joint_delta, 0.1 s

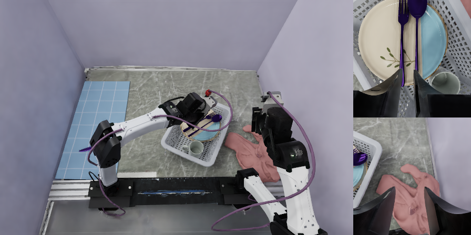R joints 10 40 67 -58 22 -4, 194 -336 317, 85 -23 -47, -13 -96 25, 46. L joints -57 104 90 -31 -2 2, 270 -95 183, 41 -56 -72, -83 -55 -5, 18. Camera -175 24 970, 50 -3 -86, -2 -100 2

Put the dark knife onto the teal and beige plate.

R500500500500500500501 L534452437489533536501
